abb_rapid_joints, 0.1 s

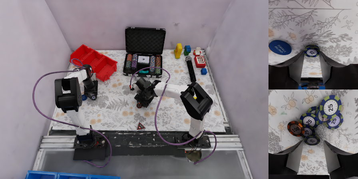R joints 47 107 68 -32 -2 -9, 256 -37 22, 20 25 -95, 83 -56 2, 49. L joints 5 108 70 -47 0 0, 312 332 19, 6 0 -100, 9 -100 0, 38. Camera -184 24 935, 51 2 -86, 0 -100 -2
T_ROB_R: MoveAbsJ [46.8,107.2,67.6,-32.1,-2.1,-9.2], vmax, fine, tool0;
T_ROB_R: g_MoveTo 49.4;
T_ROB_L: MoveAbsJ [4.8,108.5,69.7,-47.4,0.3,0.0], vmax, fine, tool0;
T_ROB_L: g_MoveTo 38.0;

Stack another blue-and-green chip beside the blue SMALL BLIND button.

T_ROB_R: MoveAbsJ [46.8,107.5,67.5,-31.7,-2.6,-9.1], vmax, fine, tool0;
T_ROB_R: g_MoveTo 50.3;
T_ROB_L: MoveAbsJ [4.9,108.7,69.6,-47.2,0.3,0.0], vmax, fine, tool0;
T_ROB_L: g_MoveTo 27.0;
